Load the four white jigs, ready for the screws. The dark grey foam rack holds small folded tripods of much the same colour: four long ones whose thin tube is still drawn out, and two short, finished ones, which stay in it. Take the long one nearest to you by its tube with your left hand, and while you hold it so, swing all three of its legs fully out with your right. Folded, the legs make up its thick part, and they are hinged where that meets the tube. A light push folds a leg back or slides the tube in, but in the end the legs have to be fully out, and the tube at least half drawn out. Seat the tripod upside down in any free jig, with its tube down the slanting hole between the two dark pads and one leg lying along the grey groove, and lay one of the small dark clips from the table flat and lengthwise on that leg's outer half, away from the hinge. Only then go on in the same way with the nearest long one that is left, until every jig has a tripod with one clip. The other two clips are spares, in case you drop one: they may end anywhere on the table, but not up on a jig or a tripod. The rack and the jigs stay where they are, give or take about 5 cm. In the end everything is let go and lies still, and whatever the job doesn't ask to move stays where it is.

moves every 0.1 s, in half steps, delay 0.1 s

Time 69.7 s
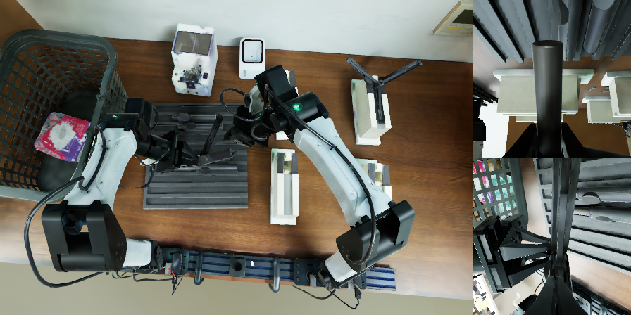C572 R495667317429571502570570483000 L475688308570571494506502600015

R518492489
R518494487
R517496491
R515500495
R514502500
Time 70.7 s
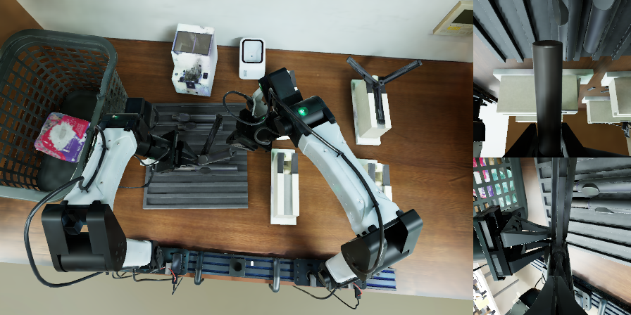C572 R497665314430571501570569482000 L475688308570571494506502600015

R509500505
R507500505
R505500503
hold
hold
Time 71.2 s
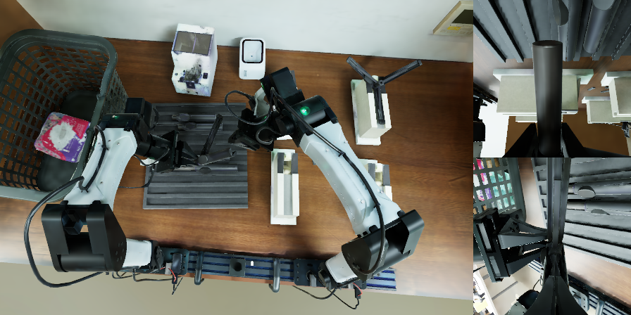C572 R498665315430572503570569482000 L475688308570571494506502600015

hold
R499498482
R500498465496502501500
R495496454
R487496458
R475504461498502500514
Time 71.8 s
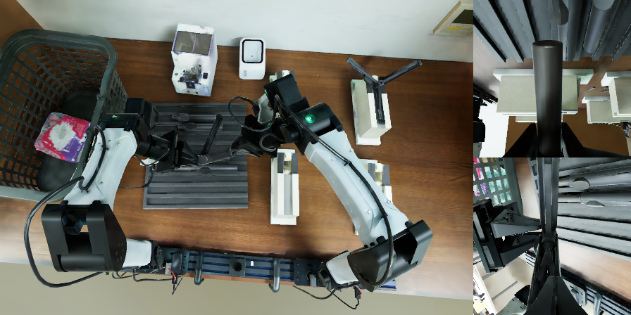C572 R500665309431572503571568482000 L475688308570571494506502600015

R472512464496500501507
R464526467496502501516
R456536469494502501512
R450544466494502499530
R450546468494502499523
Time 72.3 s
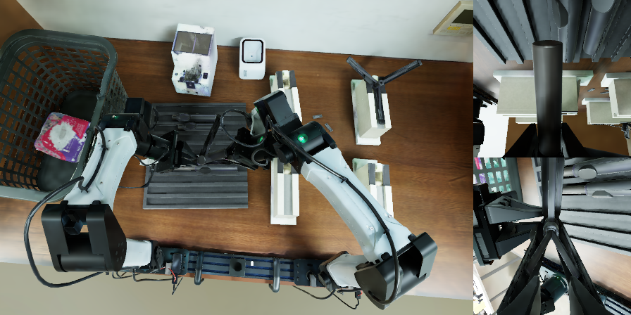C572 R494669303430571504570569483031 L475689308569572494506502600015

R449548474494502499533 L504500497
R448550478493504497523
R446552482493504497533 L504498497
R445558487491504497523 L504496499
R446568495489504496524 L504496499
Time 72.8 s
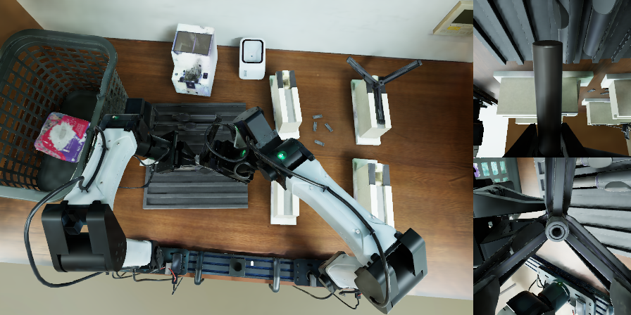C572 R485675300429570506569571485085 L475689308569572494506502600015

R445578499489502494514 L502498500
R461570496489502494507 L502496500
R477554496489502494500 L504496499
R487542492489502494500 L504496501
R487542492491500493500 L504496501
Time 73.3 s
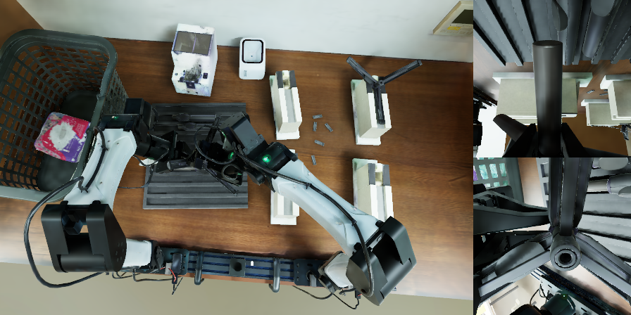C572 R480679301429570506568571484098 L474689308569572495506502600015

R516512489491500493500 L504496501
R546482486491500493500 L504496501
R547474488493500495500 L504496501
R528458499 L502496502
R507464507517486507500 L496502501
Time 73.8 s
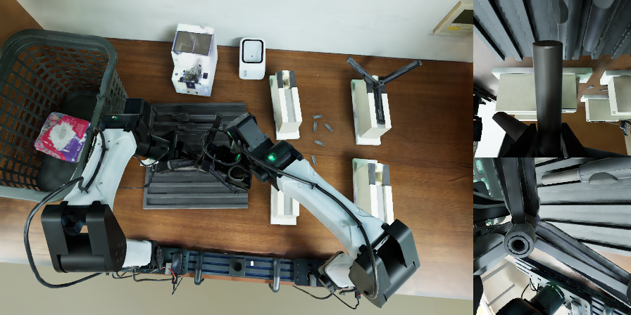C572 R486681299434575502573565478098 L476688308571570495505502600015

R501476508528476508500 L494506501
R500486512535468506500 L494506501
R500492512540466508500 L494506501
R502500510541464505495 L494506501
R503504506541462503495 L494506501
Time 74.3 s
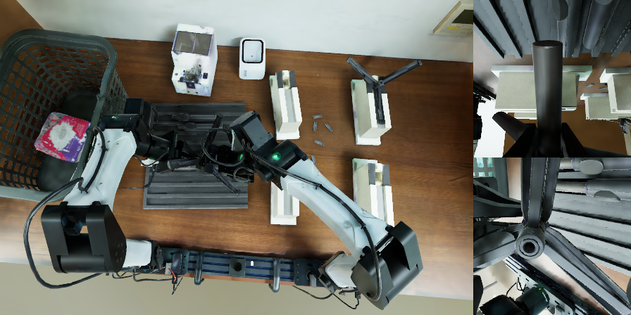C572 R487681300432574505574568502096 L475688308571570495505502600015

R501502508543462505490 L496504501
R499502508543462505493 L496504503
R497502507543464503490
R495500505543464503493
R491500506543464503490
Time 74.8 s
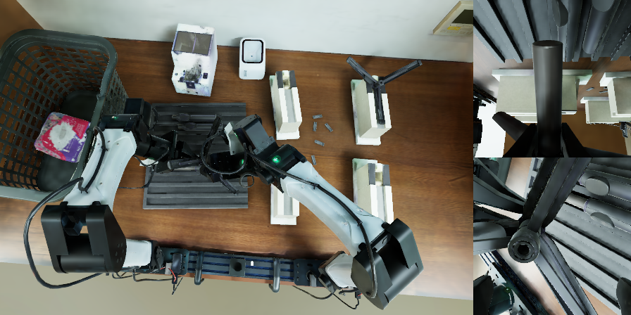C572 R487685302431572508569564534081 L475688308570571495505502600015

R488502502543462503493
R486502502541464501491
R486506500538466500493
R488504500531472501500
R485510496530474499493
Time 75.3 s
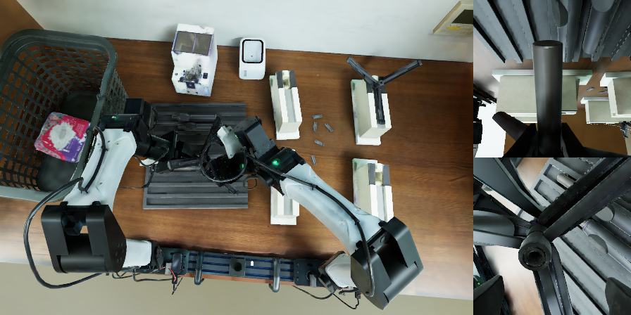C572 R485686303428569511560553560068 L475688308570571495505502600015

R483512497530472499494
R485512494526474500500
R487510496516482499500
R491510493508488499500
R491510493504492499500
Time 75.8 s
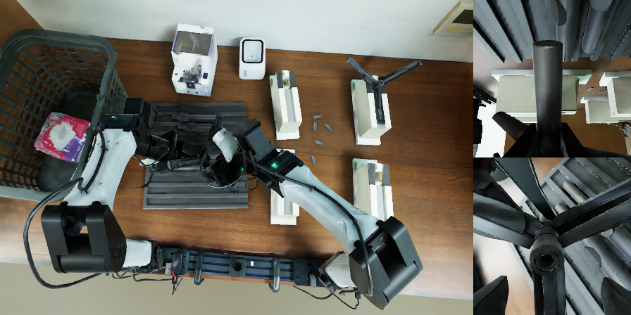C572 R484686304427567512552543573062 L475688308570571495505502600015

R491510495502494500500
R491508495
R493508495
R495506497
R496502499
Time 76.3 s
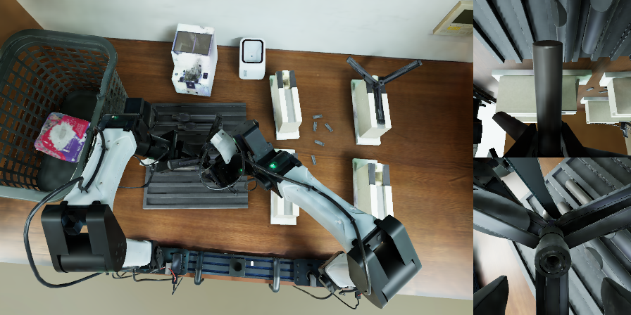C572 R483687303427567511551542575062 L475688308570571495505502600015

hold
hold
hold
hold
R496502501498502500483
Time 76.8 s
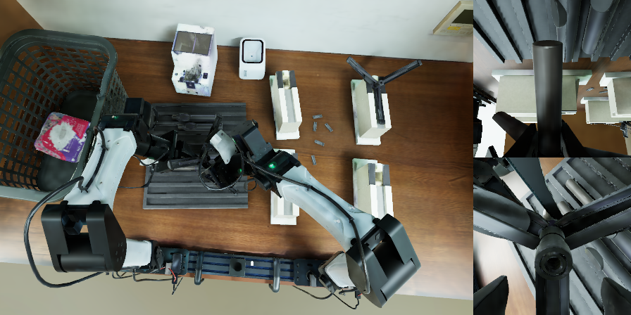C572 R483687303427567511551542575062 L475689308570571495505502600015

R492504501496502501483
R494504501496502501492
hold
R498494502498504502460
R498494502498504502460
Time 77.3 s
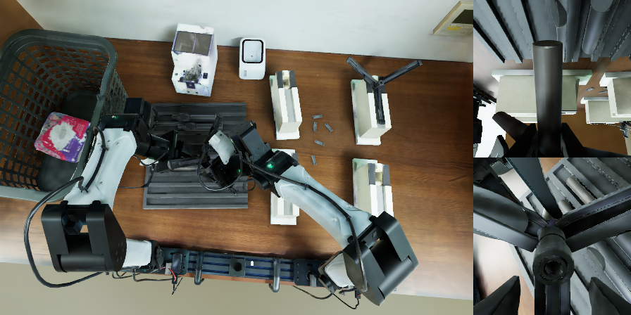C572 R482689303427567511550543575024 L475689308570571495505502600015

R500496500496504503476
R500496502496504501482
R500496500496504501482
R500496502498504500482
R500496502
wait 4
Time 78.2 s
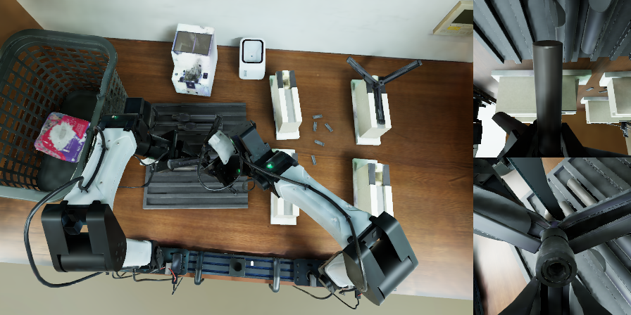C572 R482688303427567510550543575019 L475689308570571495506501600015

hold
hold
R500496502
hold
hold
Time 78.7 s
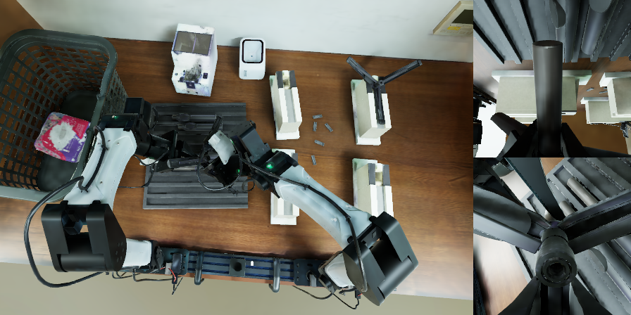C572 R482688303427567510551544574019 L475689308570572495506501600015

hold
R500496502
R500496502
L502498500500500500521
L502498498498500500521
L500498500498500500516
R500496498506492501490
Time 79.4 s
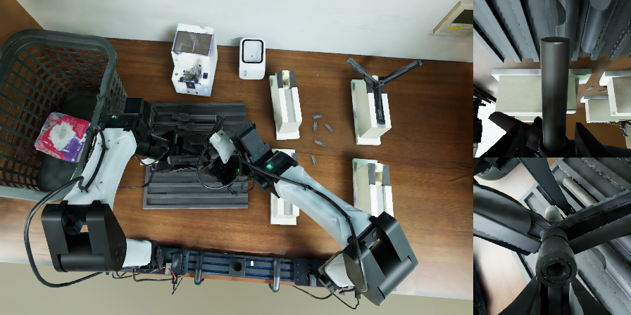C572 R482689303428568512554545571019 L475688308570571495506501600035

R498494498506490501490
R498494498506490501490
R498494498505492503490 L488492500
R498494498505494503490 L478484500
R514478498 L470476503
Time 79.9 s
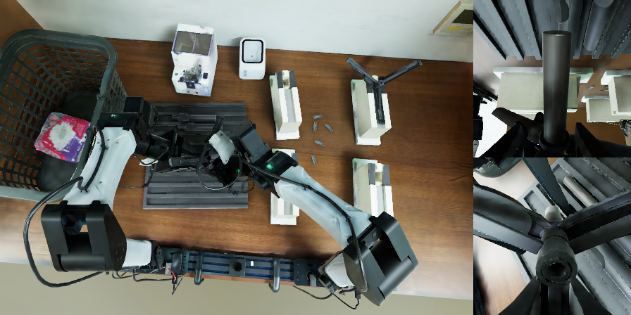C572 R482689303428568511552544573019 L474686307570571493505504600035

R532462497 L465476508506502501500
R548442496500504502490 L464476506506504501500
R557426503504508501490 L464478506506504501500
R538438508504508501490 L473488506507504503500
R540442520506514497490 L483508507508504511489
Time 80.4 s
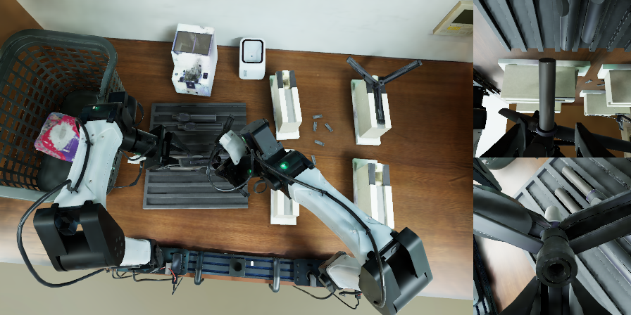C572 R491681301429570511554543572019 L469680308571570495504503600035

R551448528505520491490 L488522504505502517489
R554456532504524489490 L488526502503500520494
R553458554508528489490 L491530497502498524500
R558470568508530485490 L493534495503498528500
R556482568506528485490 L492532489500496526500
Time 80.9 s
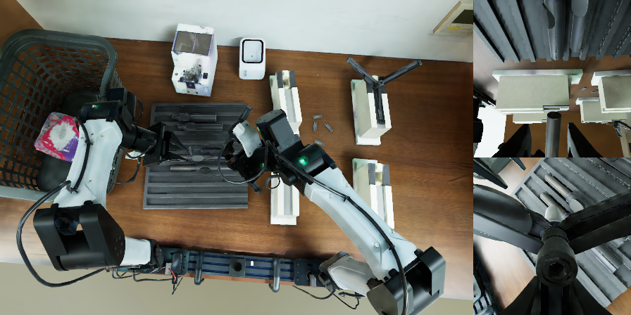C572 R500673306436574519565539565019 L468683311565576497505499600024

R555492576503530483490 L490532485501496528500
R556504580501530482490 L488534488501494530500
R553512574499528482490 L488532488501496528500
R555514576497528480490 L486532488501494530500
R558512580497530480490 L484534490503494532500
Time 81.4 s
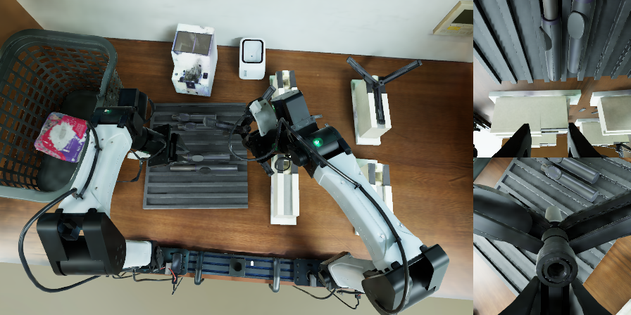C572 R510670318446579530577532555019 L468687311554584500503498600024

R553510576499528482490 L484532490503494530500
R557512578499528480490 L482532491501494530500
R560512579499530480490 L483534493503492530500
R555514576499528482490 L483532493503494530500
R559516576497530480490 L482532491503494530500
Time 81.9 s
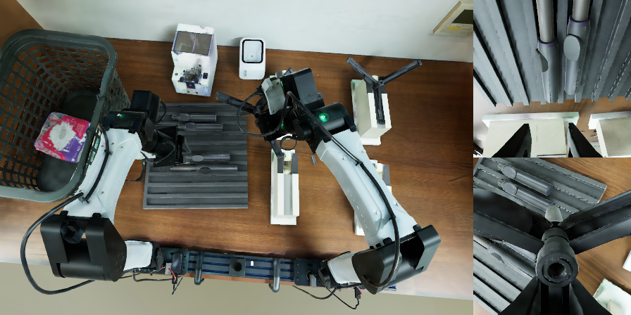C572 R519668332459583538587523544019 L468692312541591502502497600024

R561514577497532480490 L481532493505494532500
R559514574499530482490 L481530493505494530500
R563514575497532482490 L479530493505492532500
R565516577497534480490 L479530495505492532500
R561516575497534482490 L479528493505492530500
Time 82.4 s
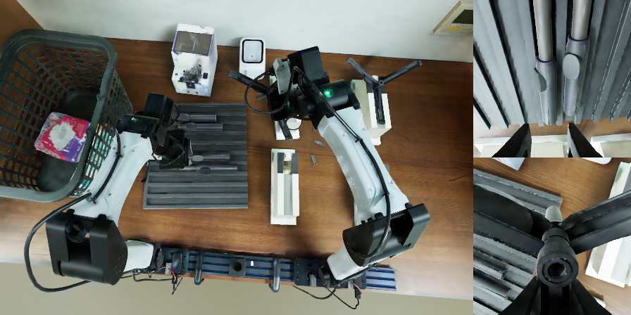C572 R528667345472586543594515532019 L469696312528596505501495600024

R565518575497534480490 L477534496505492532500
R567518576497536480490 L477540496503492534500
R560516567499532482490 L477538496503494532500
R558524559497530484490 L475542494501494528500
R553528552495528485490 L475546494498494527500
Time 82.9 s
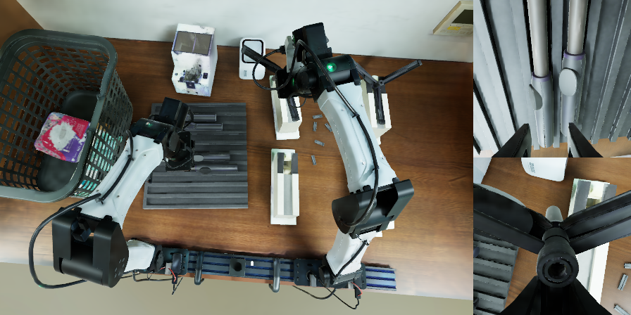C572 R536667357486588546598506519019 L469700313516598509499491600024

R548528549496526487490 L476546492496496525500
R541540538494522489490 L478544491495496521500
R535544527494518491490 L478542491497498519500
R530544521492516491490 L478540489497498517500
R525540518495514493490 L480534489497498517500
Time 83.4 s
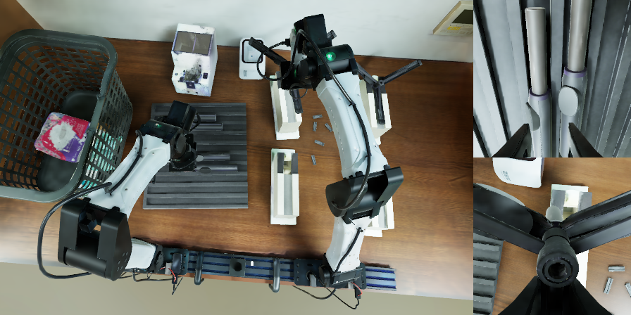C572 R540670362492589545599502512019 L468705313509599508498492600024

R523540517495514493490 L480532489496498515500
R522542513493514493490 L482530489496500513500
R520548513493514493490 L482532489496500513500
R521552515493512493490 L482532489496500513500
R520548513493512493490 L482528489496500511500
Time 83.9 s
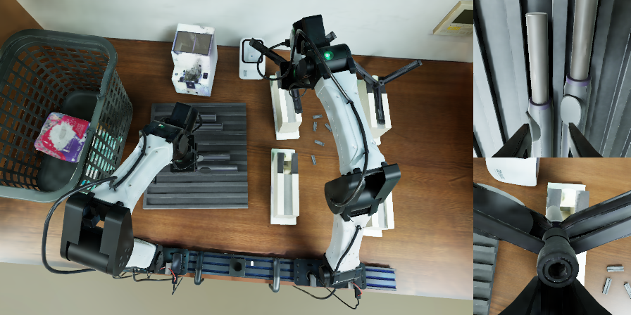C572 R540672363494589545599501511019 L468707314507599507498493600024

R520546509493512493490 L482524487496500511500
R520546509493512493490 L482522489498500511500
R519544507493512495490 L482520489498500511500
R519546507491512495490 L484520488498500511500
R519546505491510493490 L482520489498500511500
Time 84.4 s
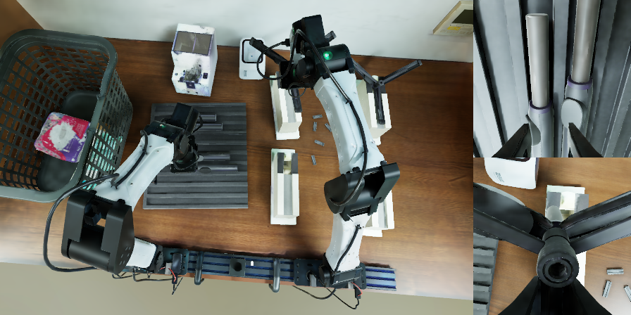C572 R540673364494589545599501510018 L467709313506600507498493600024

R519538505493510495490 L486516490497500509500
R514524502495506497490 L491508495499500506500
R509508503 L496504499
hold
hold
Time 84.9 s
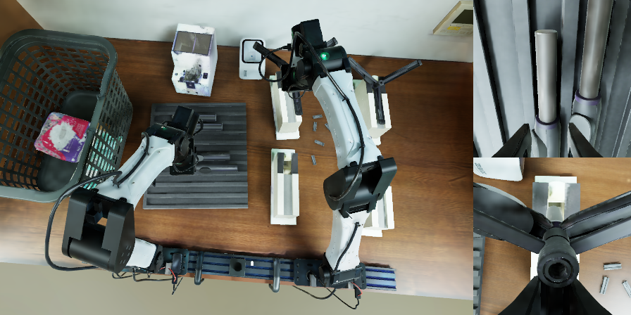C572 R543678364498591542600499506019 L465710312502600506498494600024

hold
hold
R498504502
R500510502504500501490
R500512500
R504512489
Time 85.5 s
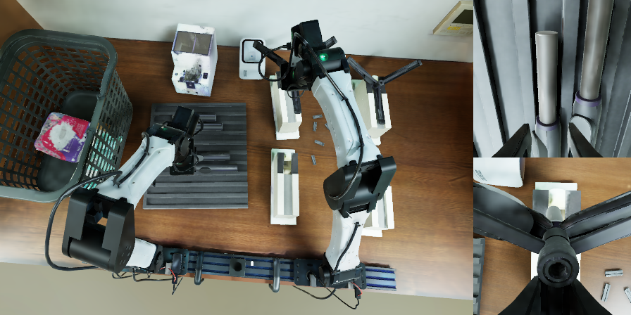C572 R543681365498591542600499506019 L465710312502600506498494600024

R503494493506500501490
R503490493508500501490
R504476489506500501490
R505456491509500503490
R503448491511500502490
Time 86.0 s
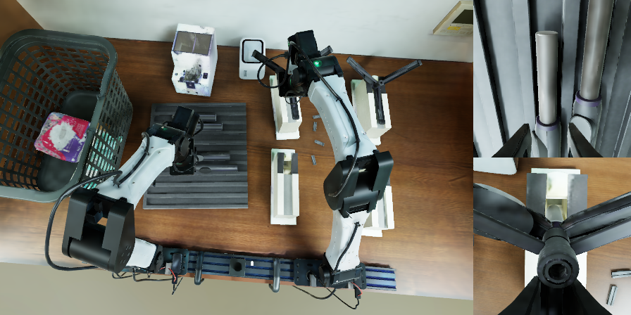C572 R543687365499591541600499506019 L465711312502600506498494600024

R503448491511500502490
R503448491511500502490
R501454496509500503490
R502470498
R500492498
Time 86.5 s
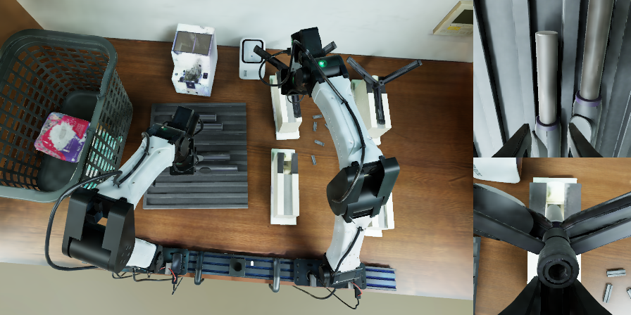C572 R543681365498589546600500506019 L465711312502600506498494600024

hold
hold
hold
R498512498496500499490
R498522498
R498528502494500499490
